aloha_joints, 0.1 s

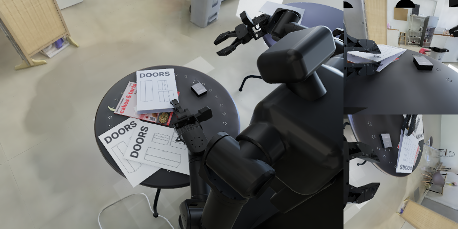R joints -5 -62 7 -92 -30 15 51, 534 -353 137, 52 60 -61, 81 -56 14, 63. L joints 5 18 -36 -110 -75 20 -24, 466 4 40, 85 -34 -39, -41 2 -91, 24. Camera -59 484 981, 43 -38 -82, -66 -75 0
[0.086, 0.316, -0.623, -1.918, -1.305, 0.351, -0.423, 0.22, -0.095, -1.084, 0.122, -1.602, -0.521, 0.260, 0.894, 0.59]

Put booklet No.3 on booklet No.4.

[0.047, 0.308, -0.625, -1.962, -1.273, 0.380, -0.620, 0.30, -0.095, -1.084, 0.122, -1.602, -0.521, 0.260, 0.894, 0.58]
